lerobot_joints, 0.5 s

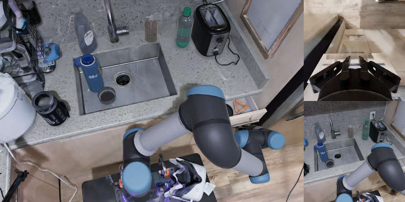R joints -283 -55 106 -134 -56 77, 139 -607 55, 57 -1 -82, 4 100 1, 30. Camera -204 -2 1251, 47 -14 -87, -28 -96 0
{"j1.pos": -283.0, "j2.pos": -54.7, "j3.pos": 106.4, "j4.pos": -133.9, "j5.pos": -55.9, "j6.pos": 77.0, "grip.pos": 35}

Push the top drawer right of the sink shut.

{"j1.pos": -279.7, "j2.pos": -54.0, "j3.pos": 106.0, "j4.pos": -136.4, "j5.pos": -55.3, "j6.pos": 80.9, "grip.pos": 35}
